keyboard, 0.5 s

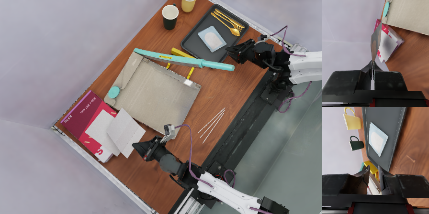R 353 871 498, -49 48 73, 42 86 -29, 28. L -96 769 23, -73 30 61, 40 92 3, 1. Camera 954, 0 97 22, 100 0 0

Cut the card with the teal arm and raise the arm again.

R> r61 s44 i14 q11 l8 z12 L> d6 r25 w14 i9 l18 x1
